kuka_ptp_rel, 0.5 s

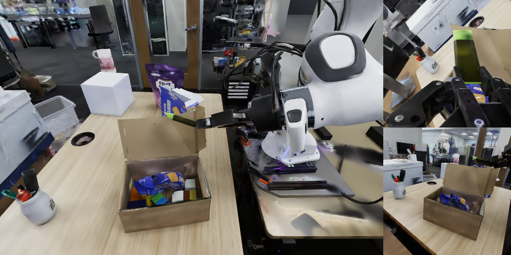R joints 41 -38 23 -167 -75 124 -13, 338 223 269, 91 -23 -35, -40 -70 -59, 27. Camera 370 591 537, 0 -80 -60, -100 0 0

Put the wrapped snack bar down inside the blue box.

PTP_REL {A1 -9.90, A2 -8.21, A3 -13.88, A4 1.14, A5 3.60, A6 0.40, A7 1.19}
GRIP(26.3)
